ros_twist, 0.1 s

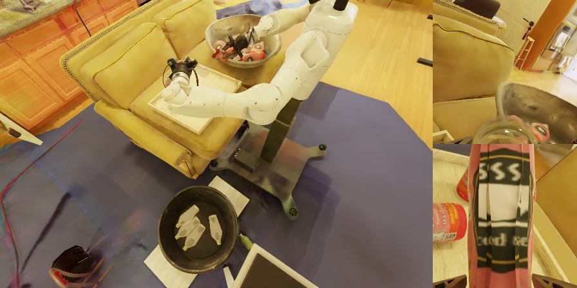R 476 -25 389, 57 73 -38, 81 -41 43, 33. L 492 314 558, 50 -86 -14, -71 -49 51, 29. Camera -50 938 1127, 28 -44 -85, -86 -50 -2

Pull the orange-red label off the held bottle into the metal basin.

right_twist: {linear: {x: 0.005, y: -0.146, z: 0.021}, angular: {x: -0.23, y: 0.07, z: -0.06}}
right_gripper: {position: 0.023}
left_twist: {linear: {x: -0.054, y: 0.112, z: -0.071}, angular: {x: 0.44, y: 0.05, z: 0.10}}
left_gripper: {position: 0.019}
